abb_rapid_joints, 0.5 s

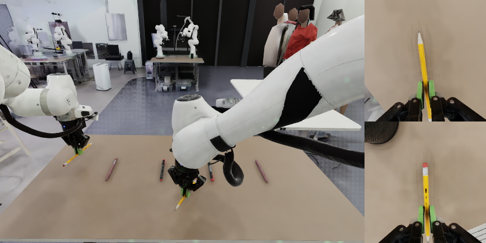R joints 24 9 22 -124 -5 133 79, 391 -18 52, 0 0 -100, -49 -87 0, 6. L joints -4 19 10 -107 -3 127 23, 627 457 51, 0 0 -100, -27 -96 0, 7. Camera -115 2 577, 89 -1 -45, 0 -100 1
T_ROB_R: MoveAbsJ [24.0,8.7,21.6,-124.4,-4.8,133.3,79.4], vmax, fine, tool0;
T_ROB_R: g_MoveTo 6.3;
T_ROB_L: MoveAbsJ [-4.1,19.0,9.7,-107.4,-3.4,127.2,22.7], vmax, fine, tool0;
T_ROB_L: g_MoveTo 6.5;

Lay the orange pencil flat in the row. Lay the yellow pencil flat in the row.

T_ROB_R: MoveAbsJ [17.0,6.5,17.9,-124.5,-3.1,131.7,58.5], vmax, fine, tool0;
T_ROB_R: g_MoveTo 0.1;
T_ROB_L: MoveAbsJ [-11.5,14.1,7.5,-112.2,-1.7,127.1,7.8], vmax, fine, tool0;
T_ROB_L: g_MoveTo 0.2;
